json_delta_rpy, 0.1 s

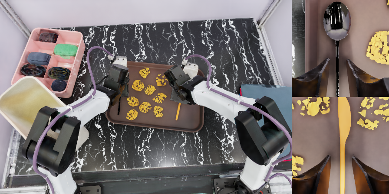R 364 -126 22, 43 -14 -89, -29 -96 1, 36. L 425 127 23, 64 -8 -76, -12 -99 0, 28. Camera 40 33 856, 37 -1 -93, -6 -100 -1

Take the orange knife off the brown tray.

{"right": {"grip": 0.41}}
